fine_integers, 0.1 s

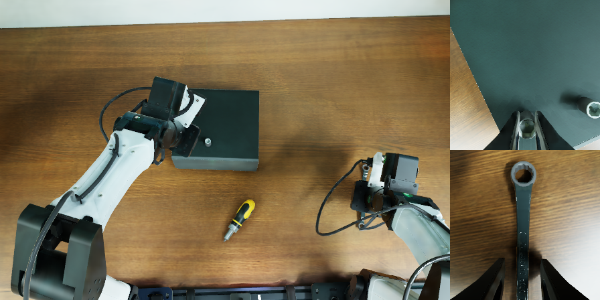R 229 -306 15, 33 -7 -94, -23 -97 -1, 30. L 363 119 110, 36 -18 -91, -48 -88 -1, 15. Camera 28 29 896, 35 0 -94, -3 -100 -1
22947,-30582,1529,30425,-3631,5284,2985,36339,11895,11003,28926,-7481,6203,1481

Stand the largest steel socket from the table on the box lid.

22955,-30583,1508,30394,-3643,5269,2952,36229,11833,10502,28852,-7477,6007,0
